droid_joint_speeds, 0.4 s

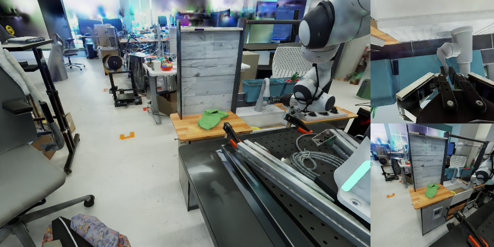R joints -20 85 -20 -64 144 123 -137, 748 -356 87, 96 8 -28, -5 99 12, 11. Camera -139 415 497, 85 -22 -49, -25 -97 0

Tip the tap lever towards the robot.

[-0.06, 0.00, 0.08, 0.01, -0.03, 0.00, -0.06, 1.00]
